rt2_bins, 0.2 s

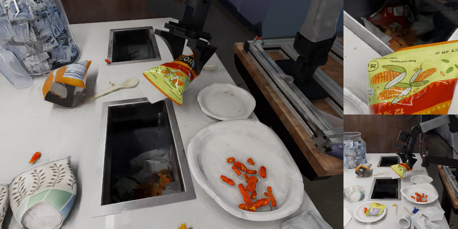R 377 33 79, 30 30 -90, 66 -75 -3, 62. Camera 472 448 355, -8 -67 -74, -99 12 0

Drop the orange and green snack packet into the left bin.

0 138 145 131 127 127 111 116
